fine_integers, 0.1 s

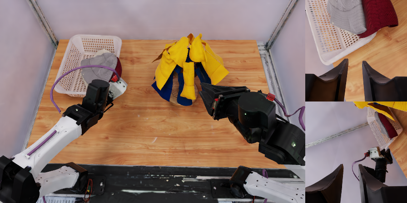R 208 -136 390, 89 34 -31, -35 6 -93, 25. L 316 251 169, 82 9 -57, -39 -63 -67, 23. Camera -161 -6 962, 50 3 -87, 3 -100 -2
20767,-13574,39035,-14991,12461,-6940,2512,31649,25140,16921,-22206,9892,-11054,2344

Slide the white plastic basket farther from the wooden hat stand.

20768,-13576,39034,-14978,12461,-6940,2556,32449,24435,16519,-21525,10214,-10911,2438
